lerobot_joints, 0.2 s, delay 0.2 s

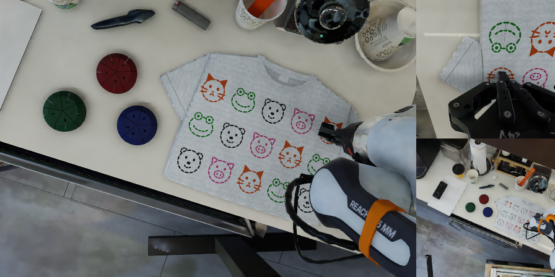R joints -6 17 -4 -147 2 168 6, 450 -84 197, 5 -2 -100, 32 95 0, 4. Camera 439 300 1010, 1 -15 -99, 1 -99 15
{"j1.pos": -6.2, "j2.pos": 16.7, "j3.pos": -3.6, "j4.pos": -147.3, "j5.pos": 2.5, "j6.pos": 168.3, "j7.pos": 5.8, "grip.pos": 4}

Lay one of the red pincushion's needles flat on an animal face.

{"j1.pos": -5.5, "j2.pos": 14.6, "j3.pos": -4.1, "j4.pos": -147.9, "j5.pos": 2.0, "j6.pos": 166.8, "j7.pos": 6.6, "grip.pos": 19}
